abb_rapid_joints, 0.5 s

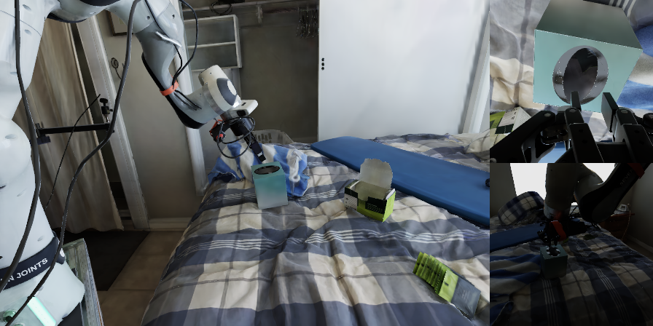R joints 20 27 -6 -114 -39 156 76, 672 142 268, 41 -20 -89, 43 90 0, 27. Camera 125 -553 576, 53 77 -35, 81 -59 -8
MoveAbsJ [19.7,27.2,-6.1,-113.6,-39.2,156.4,75.5], vmax, fine, tool0;
g_MoveTo 26.8;

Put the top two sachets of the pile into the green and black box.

MoveAbsJ [11.6,24.4,-12.2,-116.9,-48.2,160.7,65.5], vmax, fine, tool0;
